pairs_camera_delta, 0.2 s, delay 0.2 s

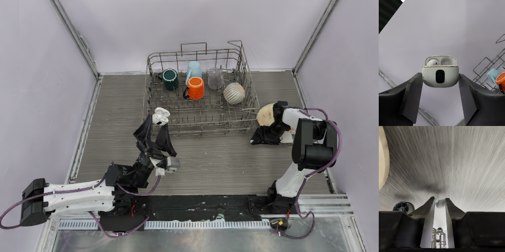R 307 72 1016, -19 50 85, -7 85 -52, 18. L -96 -9 670, 46 -88 -11, 69 28 67, 54. Camera 941, -3 -51 -86

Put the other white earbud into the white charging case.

R: position x=+1 y=+21 z=-39 rotation rx=-0.6 ry=-5.0 rz=-8.3 grip=-4 | L: position x=+0 y=+0 z=+0 rotation rx=+0.0 ry=-0.1 rz=+0.0 grip=-11
